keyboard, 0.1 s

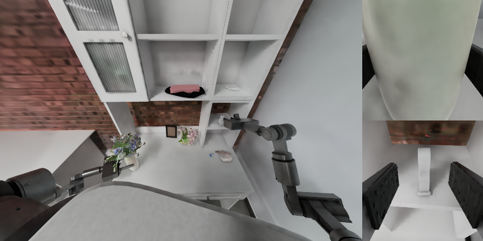R 343 435 593, -10 42 90, 99 0 11, 47. L -373 707 430, 89 15 44, 44 -1 -90, 72. Base. Head 14 37. Camera 803, 0 60 80, 100 0 0

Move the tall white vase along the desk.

R> x1 L> r1 w1 z21
